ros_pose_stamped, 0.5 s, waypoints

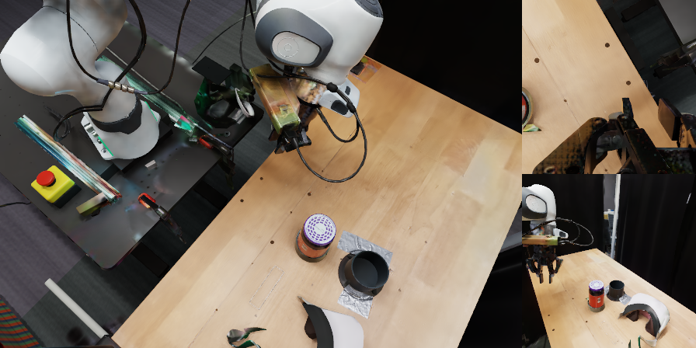R 353 177 168, -17 -29 -94, -89 45 3, 32. Camera 591 -141 795, -30 34 -89, 75 67 0
pose: {position: {x: 0.3531, y: 0.1766, z: 0.1675}, orientation: {x: 0.520, y: -0.837, z: 0.078, w: 0.150}}
gripper: {position: 0.0321}

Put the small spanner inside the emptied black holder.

pose: {position: {x: 0.1921, y: 0.2181, z: 0.1132}, orientation: {x: 0.410, y: -0.904, z: 0.049, w: 0.113}}
gripper: {position: 0.0216}
